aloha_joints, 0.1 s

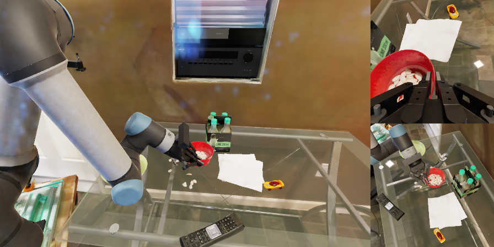R joints -187 -60 132 -209 -92 21, 589 56 79, 72 -13 -69, -38 -90 -23, 7. Camera 342 -405 549, 33 80 -50, 92 -39 -1
[-3.259, -1.055, 2.312, -3.640, -1.612, 0.365, 0.08]

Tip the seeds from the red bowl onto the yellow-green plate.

[-3.256, -1.056, 2.324, -3.649, -1.614, 0.367, 0.00]
